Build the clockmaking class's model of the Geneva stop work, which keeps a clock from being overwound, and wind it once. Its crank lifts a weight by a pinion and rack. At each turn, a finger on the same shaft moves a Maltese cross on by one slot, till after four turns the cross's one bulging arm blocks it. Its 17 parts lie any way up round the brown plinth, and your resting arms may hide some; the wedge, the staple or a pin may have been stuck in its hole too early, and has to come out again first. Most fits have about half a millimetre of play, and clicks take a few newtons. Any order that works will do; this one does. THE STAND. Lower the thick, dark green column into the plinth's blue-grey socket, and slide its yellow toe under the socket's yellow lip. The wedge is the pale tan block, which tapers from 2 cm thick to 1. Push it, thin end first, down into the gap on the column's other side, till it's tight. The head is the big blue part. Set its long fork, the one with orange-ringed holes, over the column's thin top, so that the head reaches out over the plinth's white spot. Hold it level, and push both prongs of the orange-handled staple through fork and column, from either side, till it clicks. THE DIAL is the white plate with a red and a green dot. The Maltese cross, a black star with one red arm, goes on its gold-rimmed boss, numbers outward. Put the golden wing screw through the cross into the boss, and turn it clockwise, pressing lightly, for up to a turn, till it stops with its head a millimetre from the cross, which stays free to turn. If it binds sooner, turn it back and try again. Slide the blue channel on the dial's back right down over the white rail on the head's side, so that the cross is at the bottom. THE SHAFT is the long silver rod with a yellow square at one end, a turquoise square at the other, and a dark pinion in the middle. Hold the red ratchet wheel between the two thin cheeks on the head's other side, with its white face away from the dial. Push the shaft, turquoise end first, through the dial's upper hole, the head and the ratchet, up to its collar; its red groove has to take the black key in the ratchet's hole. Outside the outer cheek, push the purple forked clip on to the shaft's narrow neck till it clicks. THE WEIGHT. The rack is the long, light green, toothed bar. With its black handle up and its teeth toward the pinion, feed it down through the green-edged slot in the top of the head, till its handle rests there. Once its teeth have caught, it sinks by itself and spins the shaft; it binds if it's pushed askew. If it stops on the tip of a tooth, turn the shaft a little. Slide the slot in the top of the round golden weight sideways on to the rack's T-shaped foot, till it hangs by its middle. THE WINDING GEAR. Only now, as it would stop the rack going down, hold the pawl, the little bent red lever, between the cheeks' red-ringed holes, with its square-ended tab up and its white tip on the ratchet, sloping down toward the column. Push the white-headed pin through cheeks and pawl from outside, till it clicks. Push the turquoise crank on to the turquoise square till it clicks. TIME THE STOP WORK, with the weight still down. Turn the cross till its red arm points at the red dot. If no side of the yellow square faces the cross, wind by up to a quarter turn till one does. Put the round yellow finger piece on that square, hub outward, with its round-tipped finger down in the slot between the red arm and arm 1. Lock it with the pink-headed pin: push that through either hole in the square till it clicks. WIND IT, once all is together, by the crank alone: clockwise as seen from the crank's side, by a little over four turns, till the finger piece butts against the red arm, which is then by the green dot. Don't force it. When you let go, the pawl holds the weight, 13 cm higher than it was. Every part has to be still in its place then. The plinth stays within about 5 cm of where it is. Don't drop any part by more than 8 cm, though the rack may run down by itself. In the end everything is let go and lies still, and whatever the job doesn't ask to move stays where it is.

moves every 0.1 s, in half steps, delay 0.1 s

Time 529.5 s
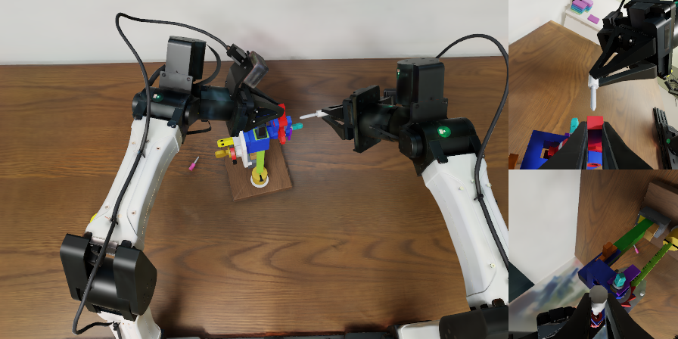C568 R534664343435559548516572432011 L514658340594532512525462411010

hold
hold
hold
R497500500 L500502500
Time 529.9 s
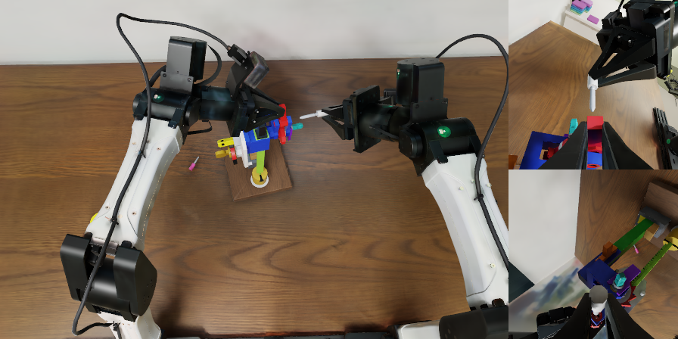C568 R534664343435559547516572432011 L514658340594532512525462411010

R493500498
R489502496 L500504500503502500491
R486502496501500502490 L500504500
R488502495 L500506500
R491506492 L498506501504502502491
R494502492 L498506501
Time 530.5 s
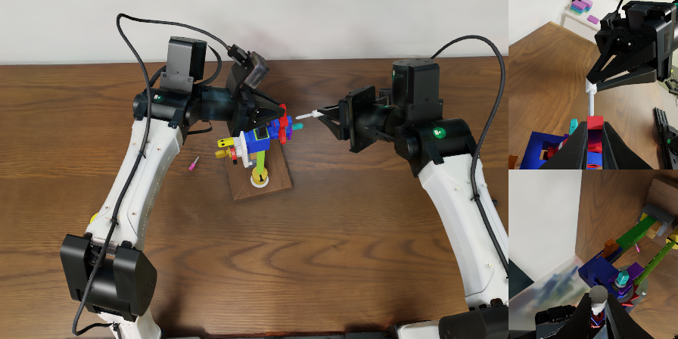C568 R532664343434558547517573433011 L514658340594532512524462411010

R498500494 L501506502
R500500497 L500506503
R502500496 L500506503
R502500496 L500506503
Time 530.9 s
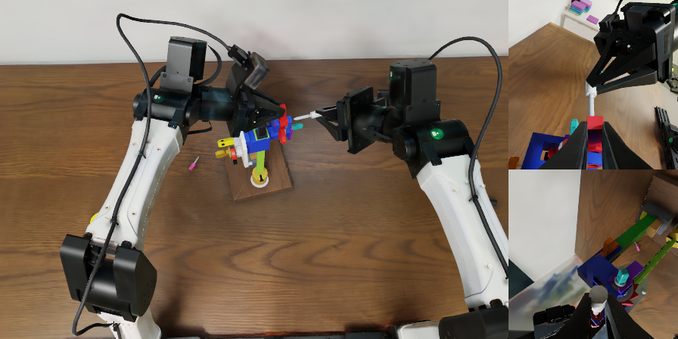C568 R532664343434558547516573433011 L514658340594532512524464410010

R502500496 L500506503
L500506503
L500506503
L500504503
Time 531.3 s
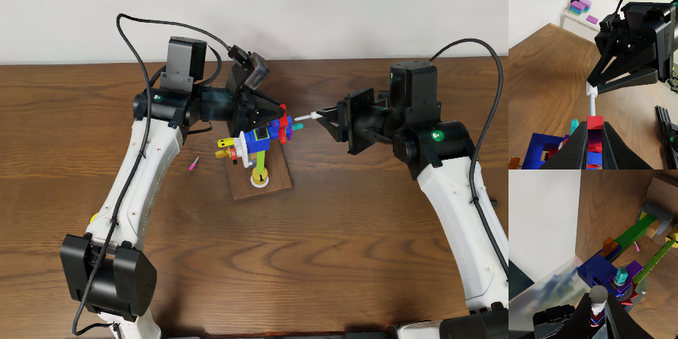C568 R532664342434558548516573433011 L514658340594532512523465409010

L500504503
L500504503
L501504504
L500504503
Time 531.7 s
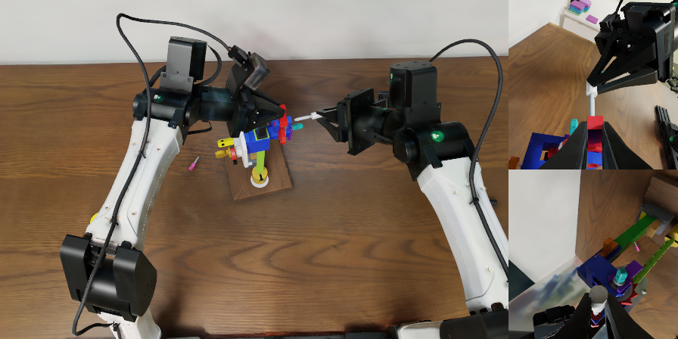C568 R532664342435559548516572433011 L514658340594532512524465409010

R496500498 L501506504
R494500499 L499506506
R493500498 L498506507
R494500499 L495508507
R494500499502502499490 L495508507
R496500498 L495508507
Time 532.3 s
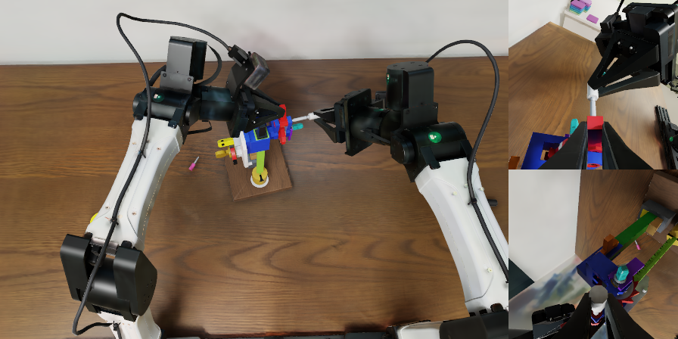C568 R531664342434558548516573433011 L514658340594532512524464410010

R496502498 L496508508
R496502498 L495508507
R494502499 L497508505
R494502499 L498508504
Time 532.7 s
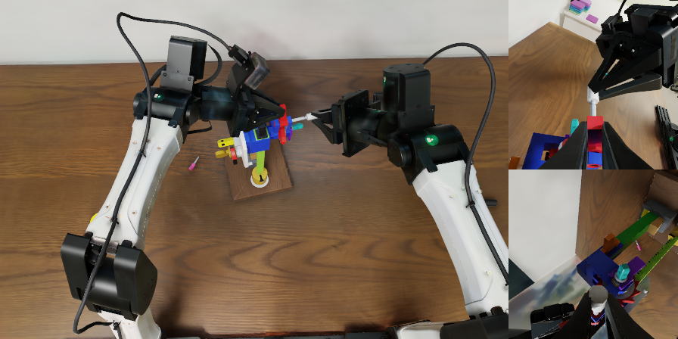C568 R530664342435558548516573434011 L514658340594532512523465409010

L498508504
L500508503
L500508503
L500508503
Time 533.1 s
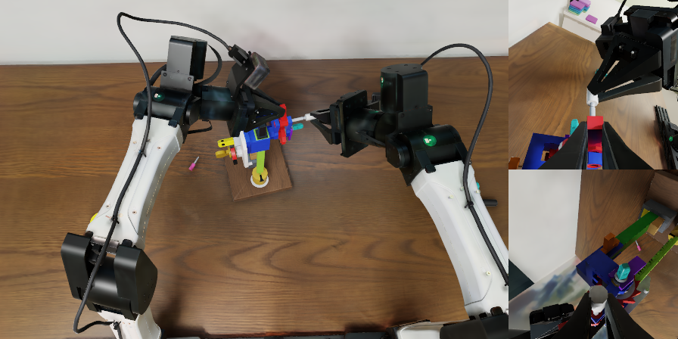C568 R529664342435558549516573433011 L514658340594531511523464409010

L500508503
L500508503
L500508503
L500508503
L500508503
L500508503
L498506501
L498506501
L498506501
L498506501497498503491
L500506503494498502491
L500506503493498501491
L500504503491498502491
L500504503488498502491
L500504503488498502491
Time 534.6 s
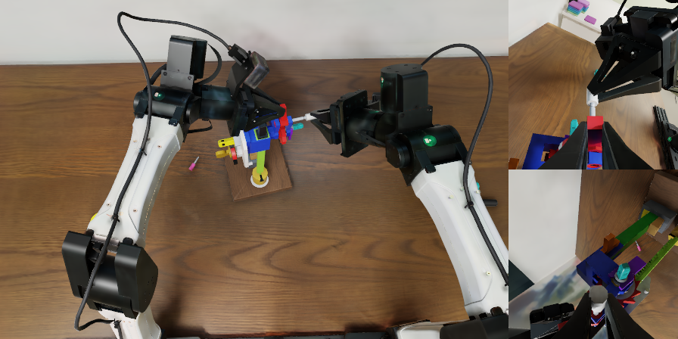C568 R529664342435559549516573433011 L515658341594531510522463410010

L500502503490498500491
L498502501491498502491
L498502501488498502491
L500500500488498502491
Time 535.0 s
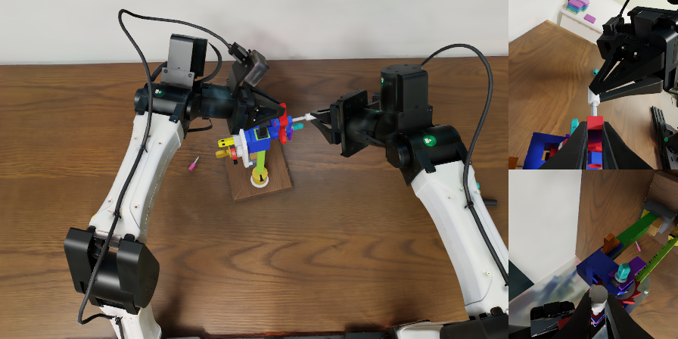C568 R529664342435559549516573434011 L514659341594532510522460411010

L500500500491498502491
L500498497493498501491
hold
hold
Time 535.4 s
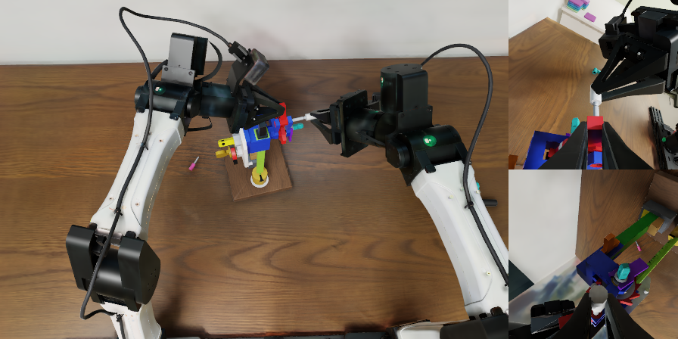C568 R529664342435559549516573434011 L514659341594532509523458412010

hold
hold
hold
hold
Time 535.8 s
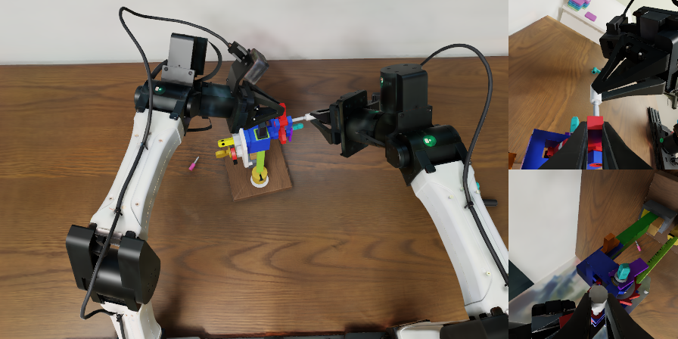C568 R529664342435559549516573434011 L514659341594532509523457413010

L500496500
hold
L500496500
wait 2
R503500500 L502496499
R504500502 L503496495
R500500500 L503496495
R497500500 L502498493
R496500498 L502498493
R496500498 L502498493
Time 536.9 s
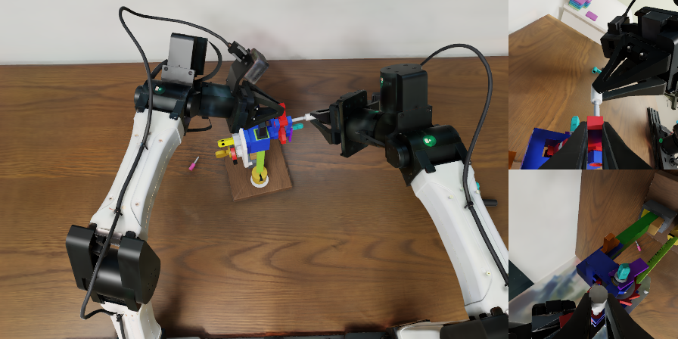C568 R529664342435559549516573433011 L514659341594533509524456414010

R493500498 L502498493
R492500496 L502498493
R489500496 L502498493
R489500496 L502498493
R489500496 L502498493
R489500496 L502498493
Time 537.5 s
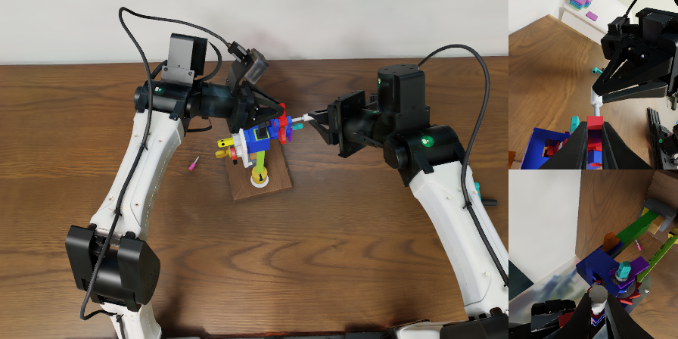C568 R528664341435559549516573433011 L514659341594533510524456414010

R486500496 L501498494
R486500496 L502498496
R482500494 L502498496
R479502494 L502500496
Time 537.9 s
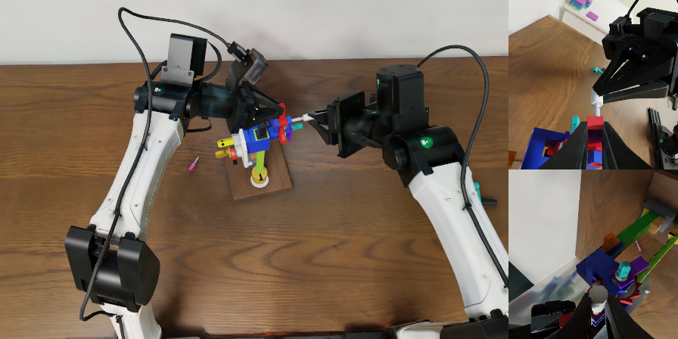C568 R528664341436559550516573433011 L514659341594533510525456414010

R479502494 L503500495
R482502494 L503500495
R482502494 L503500495
R482502494 L503500495
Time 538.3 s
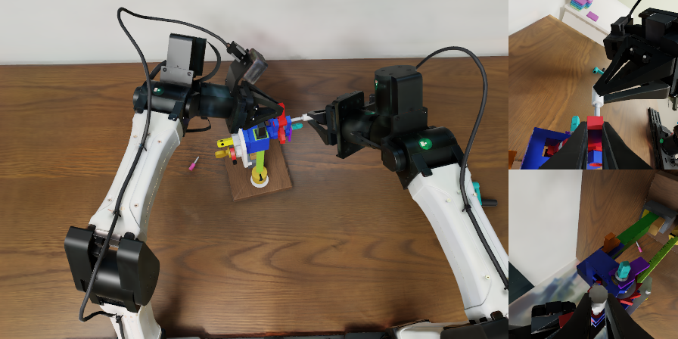C568 R528664341437559550515573433011 L514659341594533510525456414010

R482502494 L503500495
R482502494 L505500493
R482504494 L503500495
R482502494 L505500493
R483502495 L506500495
R482502494 L506500495
R482502494 L506500495
R483502495 L505500496
R482502494 L506500495
R489502496500494500490 L506500495
R494500499 L508500494
R501500502 L506500492
R507500502500496500490 L506500492
R505500503 L506498492
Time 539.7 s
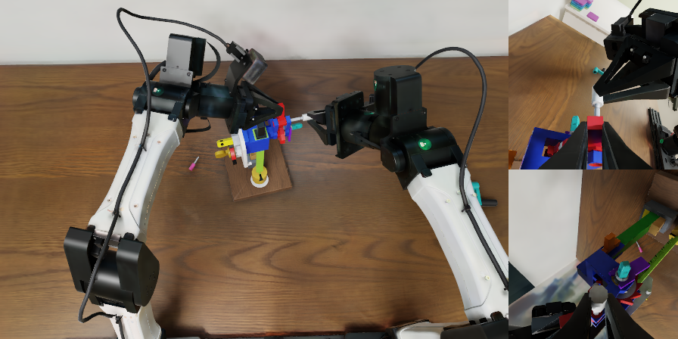C568 R528664341437559551515573433011 L514659341594533510525456414010

R505500503 L506498492
R501500502 L506498492
R497500500 L506498492
L506500492
R494500499 L506500492
R493500498 L505498493
R492500499 L505500493
R487500497 L506500495
R485500497 L506500495
R483500495 L506500495
R481502495 L506500495
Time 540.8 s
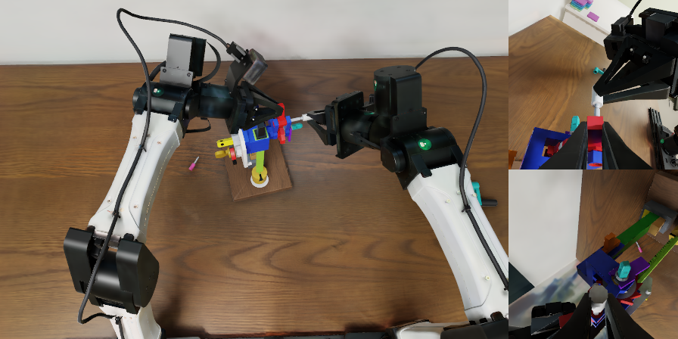C568 R528664341437559551515573434011 L514659341594533511525456414010

R481502495 L506500495
R482502497 L506500495
R482502497498494501490 L506500495
R482502497498494501490 L506500495
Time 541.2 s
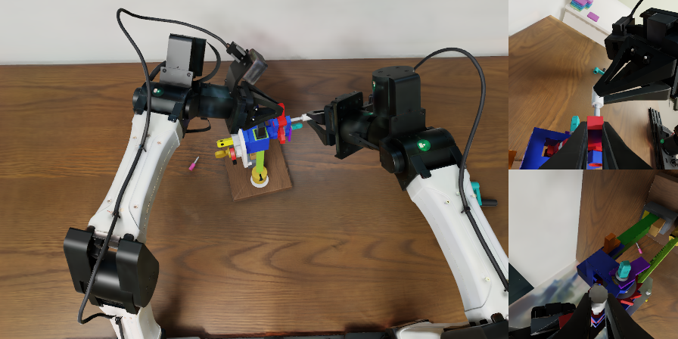C568 R527664341438559551516573434011 L514659341594533511525456414010

R482502497498494501490 L506500495
R482502497498494501490 L506500495
R483502495498494501490 L506500495
R483502495498494501490 L506500495
R483502495498494501490 L506500495
R483502495498494501490 L506500495
R483502495498494501490 L506500495
R483502495498494501490 L506500495
R483502495498494501490 L506500495
R485502497498494501490 L506500495
R485502497498494501490 L505500496500502500526
R485502497498494501490 L505500496500502500526
R489500499 L505498493500504500518
R505498503 L502494496
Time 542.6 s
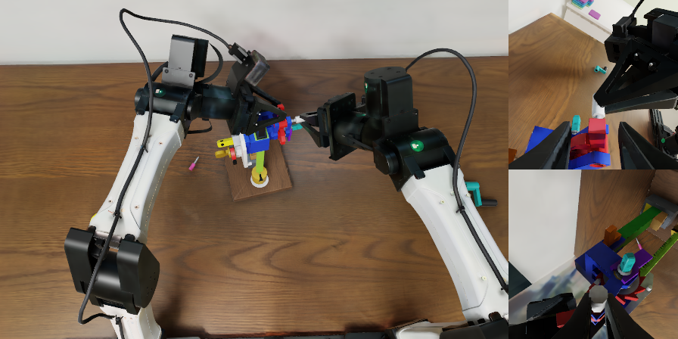C568 R524664340436559549517573434011 L514660341593534511526456414034

R509498505 L499492498
R509498505 L500492500
R509498505 L500492500
R511498504 L500492503
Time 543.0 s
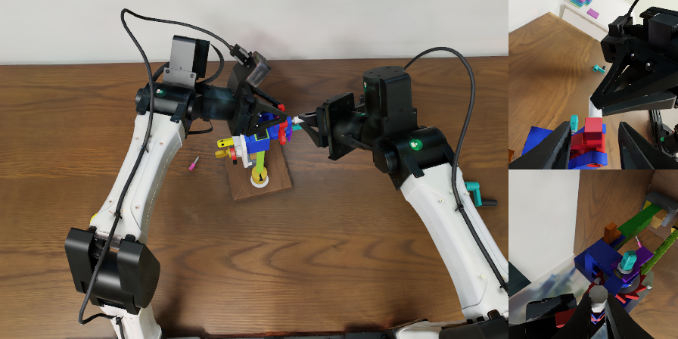C568 R524664340436559548517573434011 L515660340593534510525456413034

R508498504 L498492504
R507498502 L498492504
R506498501 L498494504
R506498501 L498494504
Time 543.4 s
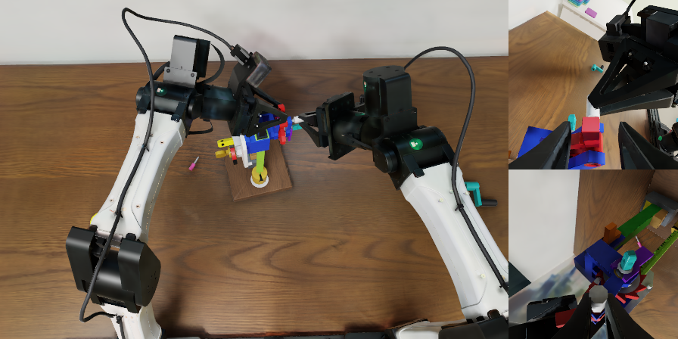C568 R524664340436559548517573434011 L515660340594534509524456414034

R504498502 L497494503
R504498502 L497494503
R504498502 L497494503
R504498502 L497494503
R503498500 L497494503
L497494503
L498496501
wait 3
R500498500
R497498503500502500490
R495498504
R493498504498504501490
R493498504
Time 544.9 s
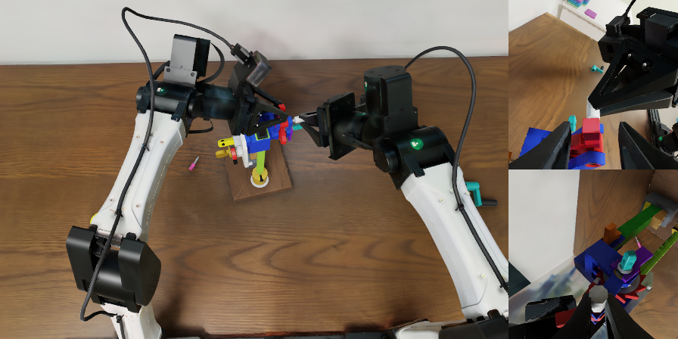C568 R524664340436559548517573434011 L515660340594534509524456413034

R493498504
R494498502
R494498502
R495498504
R495498504
R497498503
R496498501
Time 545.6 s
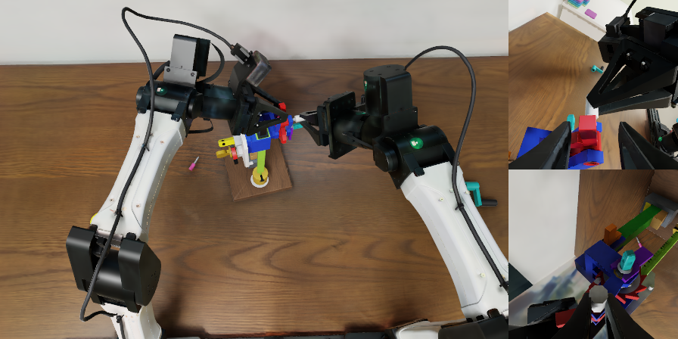C568 R524664341436560549516572433011 L515660340594534509524456413034

hold
hold
hold
hold
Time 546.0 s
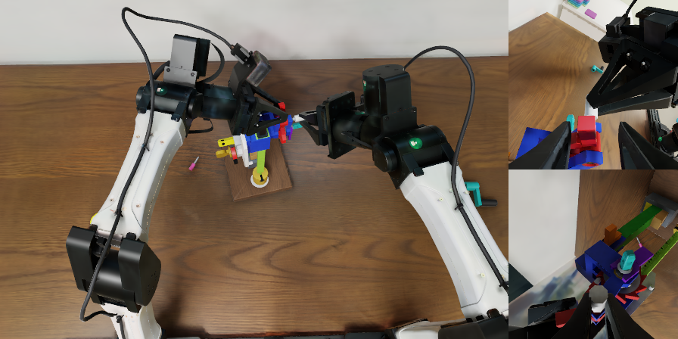C568 R524664341437560549516572433011 L515660340594534509524456413034

R494500499
R487500497501496502490
R486500496
R483500495501494504490
R484500493500494503490
R482502491498494504490
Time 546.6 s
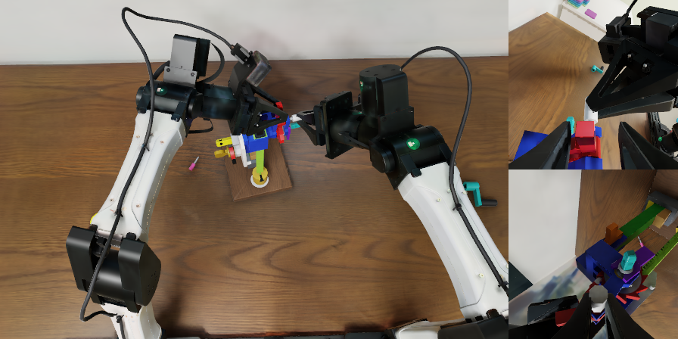C568 R523664341436559549516573433011 L515660340594534509524456413034

R480500488498492504490
R477500488499492506490
R476500486499490506490
R477500485498490507490
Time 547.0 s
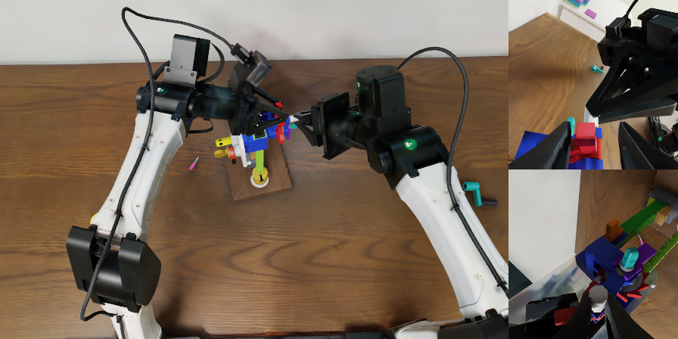C568 R521664340436559549516573433011 L515660340594534509524456413034

R475498485498490507490
R472500482498488507490
R479500486498490507490
R486500489498492504490
R490500490498494504490
R492502494498496504490
R496502495
R502502499500498503490
R504502499
R510504502500500500490
R507504502
R504502499
R504504499
R504504499
R504504499
R504504499
R504504499
R504504499
R503504500
R502504499
R502504499
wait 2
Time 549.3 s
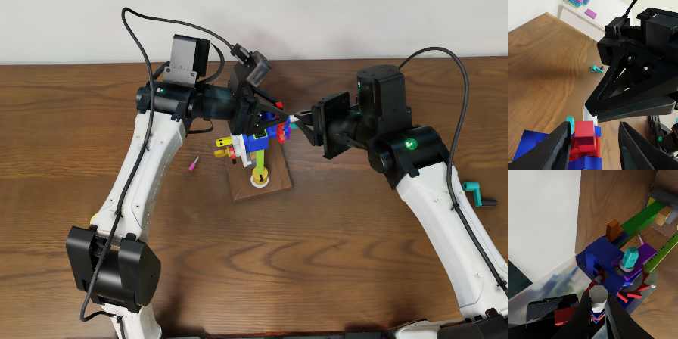C568 R522664340435559549516573434011 L515660340594534509524456413034

hold
hold
hold
L484492500
L472486500
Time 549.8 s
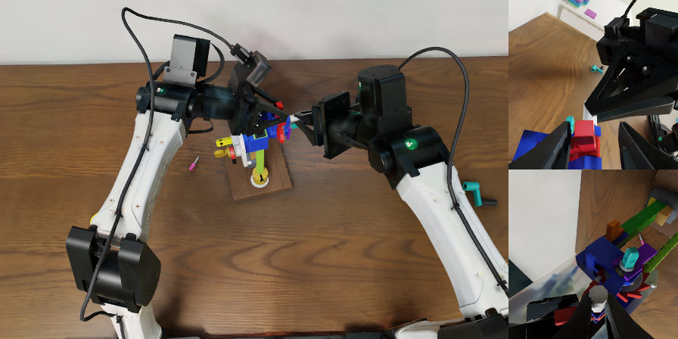C568 R522664340435558549516573434011 L515660340594534508524455414034

L473482502
L473476504506498498500
L475476505507500496500
L474474500
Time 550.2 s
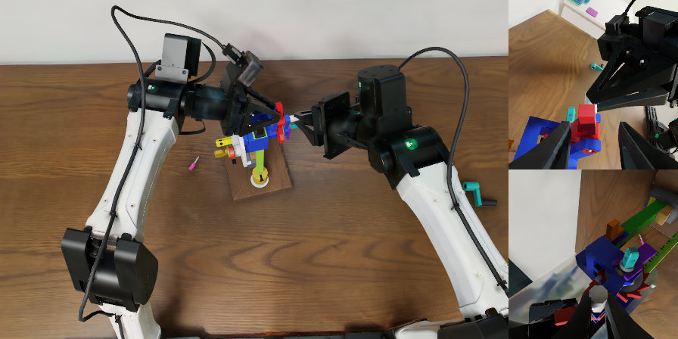C568 R522664340435558549516573434011 L511659340593535509525454415034

L480472501506502498500
L484472503509502498500
L485476504509502498500
L481482505506502498500
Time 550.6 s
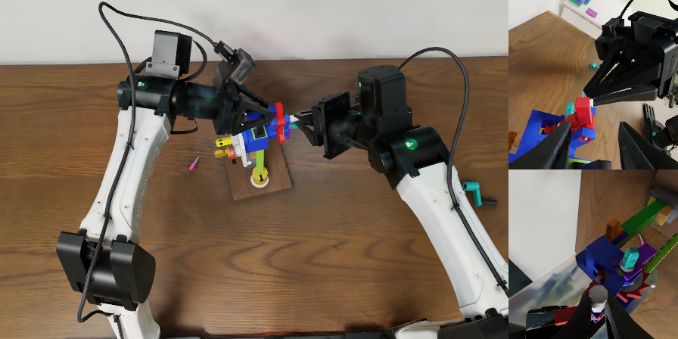C568 R522664340435558549516573434011 L508656339593535509525455414034

L479482506
L482484510506502498500
L488494510
L493502514
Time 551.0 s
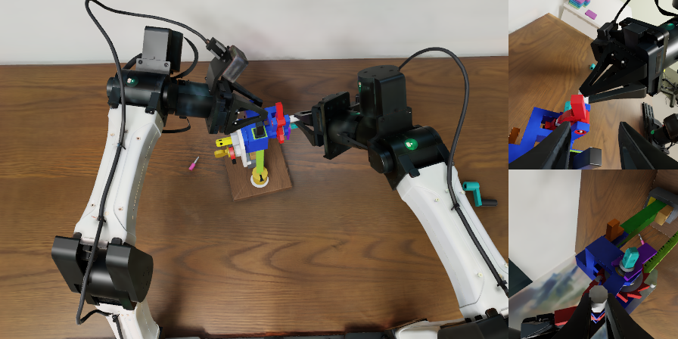C568 R522664340435558549516573434011 L506653338594534509525456414034

L496508514
L496508514
L496508514
L496508514
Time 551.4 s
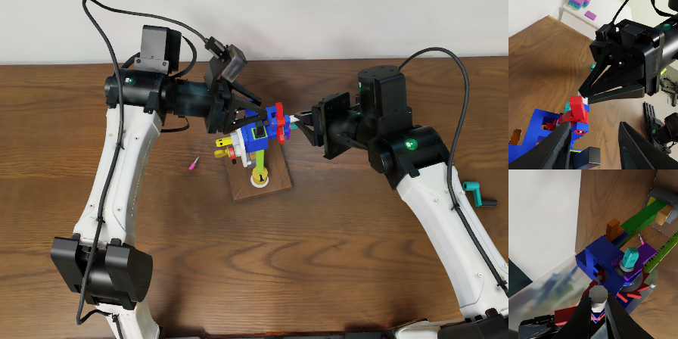C568 R522664340435558549516573434011 L505652338594534509524458413034

L497510513
L499512508
L499508506
hold
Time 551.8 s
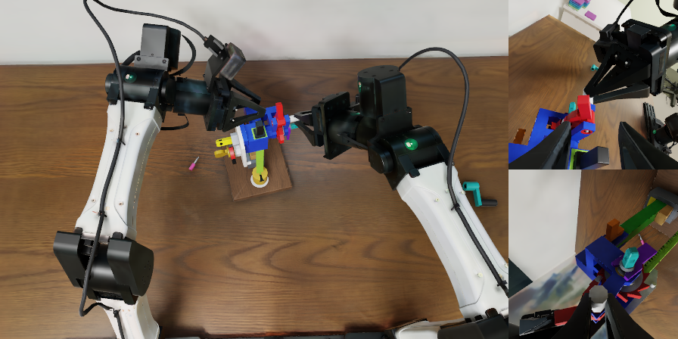C568 R522664340435558549516573434011 L505654339594534509524456413034

hold
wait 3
R496500498
R490498498500502497490
R488498495499500498490
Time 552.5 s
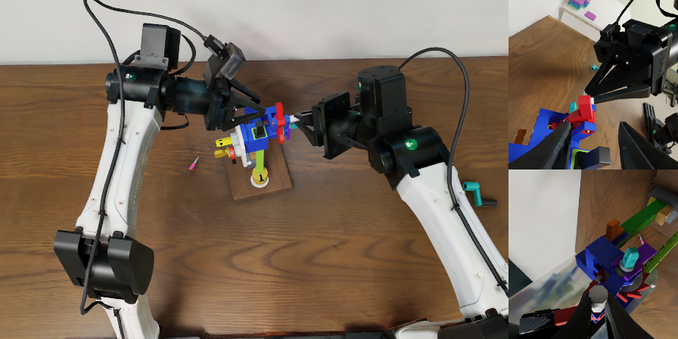C568 R522664340435558549516573434011 L505654340594533509524457413034

R484496493
R480496491498496501490
R474496487498494504490
R470496486497492505490
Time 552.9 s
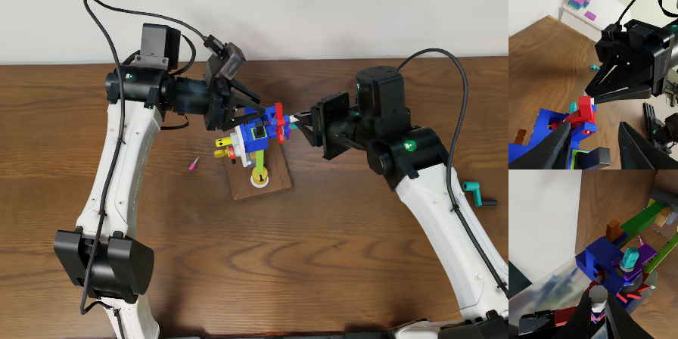C568 R521664340436559550517573434011 L505654340594533509524457413034

R467496485497490505490
R466496484497490505490
R462496482497488505490
R461494480495488507490
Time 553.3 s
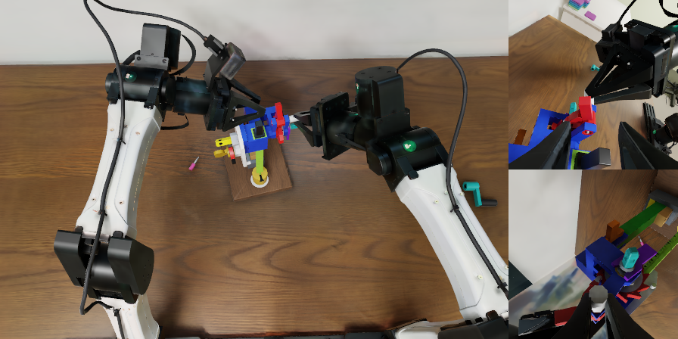C568 R521664340437559550517573434011 L505654340594533509524457413034

R458494480496488508490
R458494480496486508490
R461496480496486508490
R470496486496488508490
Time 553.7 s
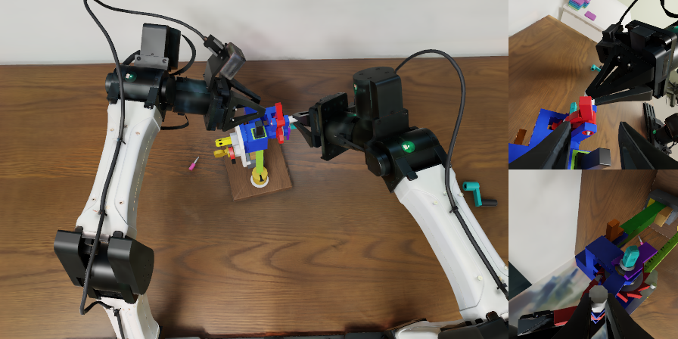C568 R521664340437559550517573434011 L505654340594533509524457413034

R477496491497492505490
R476496489497492505490
R481496492497492505490
R486498496498494504490
R486498496498494504490
R490498498497496503490
R497498500498498501490
R496498501
R500498503
R504498505498500501490
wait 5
R497498503
R497498503
R497498503
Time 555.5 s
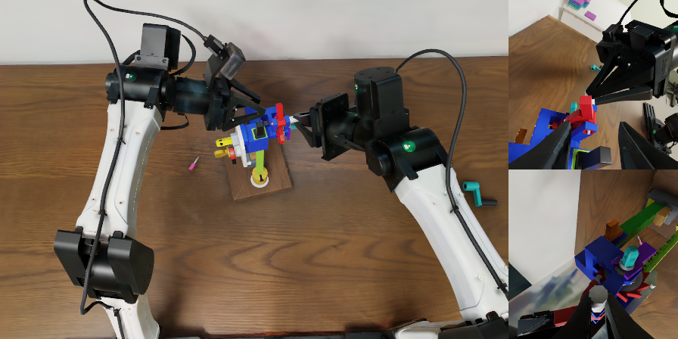C568 R521664340437560550516573433011 L505654340594533509524456413034

R497498503
R497498503
hold
hold
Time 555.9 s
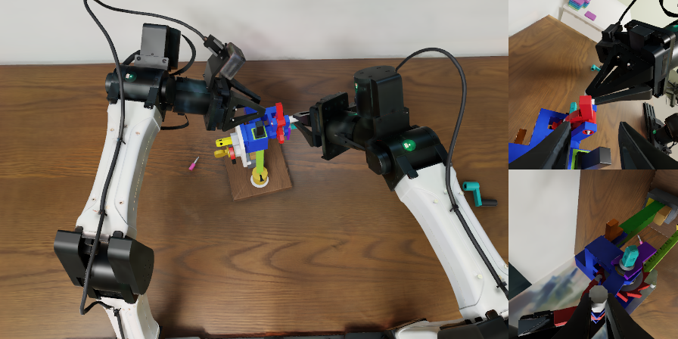C568 R521664340437560549516573433011 L505654340594533509524456413034

hold
R498498501502500499526
R498498501502500499526
R498498501502500499518
R500490497
R500488497
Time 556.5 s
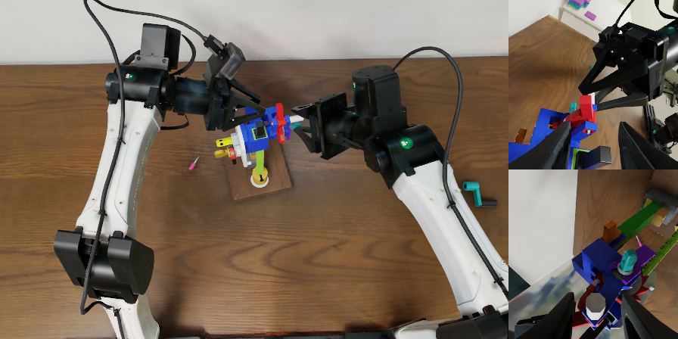C568 R521665341437560548517572432035 L505654340594533509524456413034

R502488499
R502488499
R503490497
R503492497
R503492497
R503492497
R500494497
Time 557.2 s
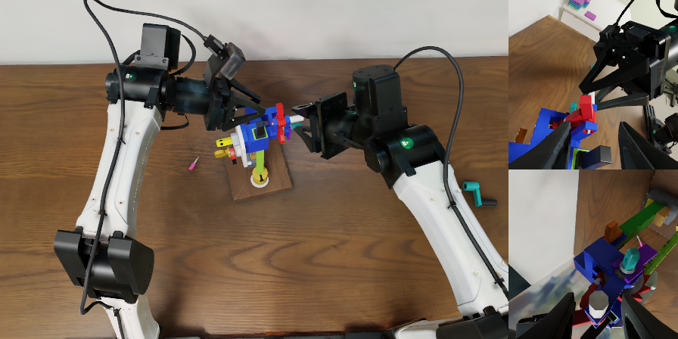C568 R521664340437560549517572433035 L505654340594533509524456413035

R502496499
hold
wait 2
L485496494500498500500
R503500500 L470494491502496499500
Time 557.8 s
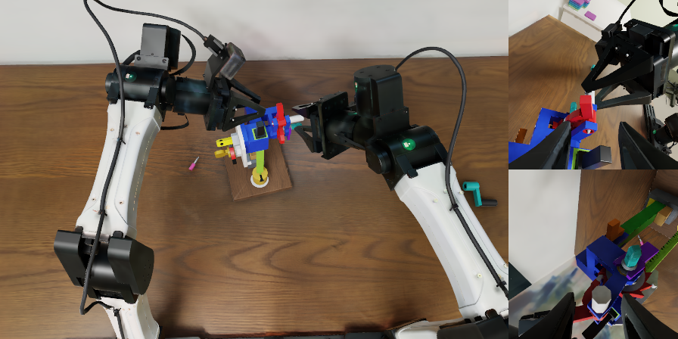C568 R521664340437560549517573433035 L504654339594534509524456414035

R506496498 L428486481509490498500
R506494495 L398480467513488497500
R509488492 L373470449521482494500
R514484491 L365462442532482492500
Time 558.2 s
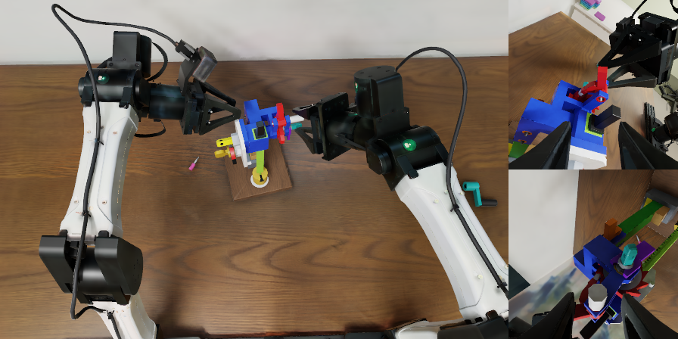C568 R521663339437560549517572433035 L488655338592534518533453418035

R521478488 L365472440538478492500
R525474487 L367490448542476494500
R534470482 L379514457540474495500
R541468477504498499500 L388528465540474495500
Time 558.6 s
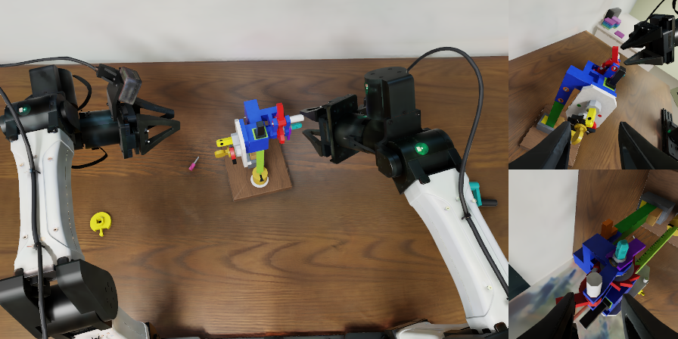C568 R525661337438561549517572433035 L465655332589528536545461420035

R571490476509496485500 L425524471534482498500
R594512480514494473500 L455514477527488498500
R618542486515490459500 L488498482521496501500
R627576484512486449500 L503486482514500499500
